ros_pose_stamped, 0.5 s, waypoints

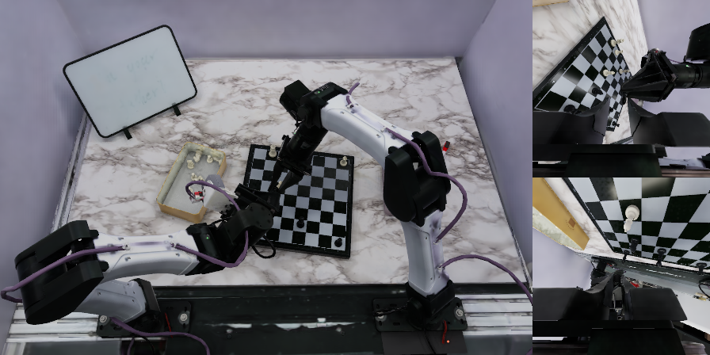R 268 9 117, -28 44 -85, -39 -87 -32, 17. L 233 27 118, 87 -24 -43, 28 -46 84, 37. Camera -169 45 953, 48 -1 -88, -2 -100 1
right_pose: {position: {x: 0.2683, y: 0.0085, z: 0.1167}, orientation: {x: -0.948, y: 0.164, z: 0.185, w: 0.201}}
right_gripper: {position: 0.0171}
left_pose: {position: {x: 0.2335, y: 0.0266, z: 0.1180}, orientation: {x: 0.756, y: 0.376, z: 0.399, w: 0.357}}
left_gripper: {position: 0.0373}

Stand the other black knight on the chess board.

right_gripper: {position: 0.0000}
left_pose: {position: {x: 0.2419, y: 0.0210, z: 0.1261}, orientation: {x: 0.748, y: 0.386, z: 0.399, w: 0.363}}
left_gripper: {position: 0.0377}
